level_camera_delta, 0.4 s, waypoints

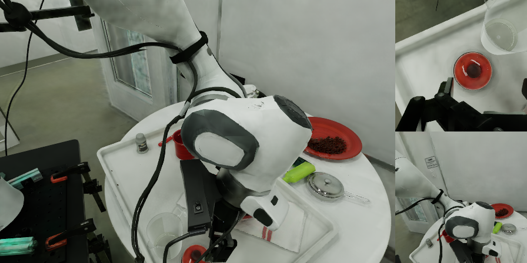R 12 493 261, -35 93 -5, -14 0 99, 82. Camera 587, 0 61 79, 100 0 0

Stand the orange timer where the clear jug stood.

R503504486501521489501
